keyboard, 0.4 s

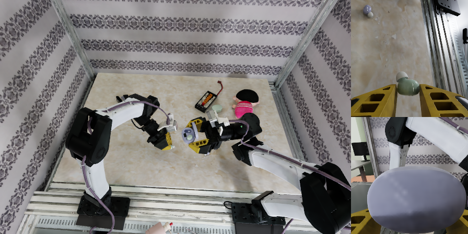R 51 542 300, -98 -7 -16, -17 6 98, 58. L -24 716 352, 65 63 -44, -11 -49 -87, 20. Camera 837, 0 82 57, 100 -1 0

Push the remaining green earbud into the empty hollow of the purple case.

R> a25 f69 w11 q6 l2 x7 L> a18 r64 s31 k21 q25 j16 x3
